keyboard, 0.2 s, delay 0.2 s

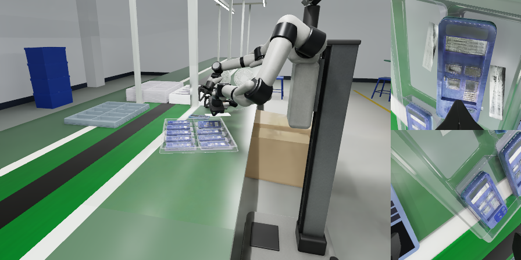R 46 365 1594, -38 80 -46, -41 -59 -69, 78. L 101 389 1406, -9 83 55, 13 55 -82, 0. Camera 477, 0 32 95, 100 0 0

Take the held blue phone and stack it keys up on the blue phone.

L> d6 f13 s2 k3 j3 z17
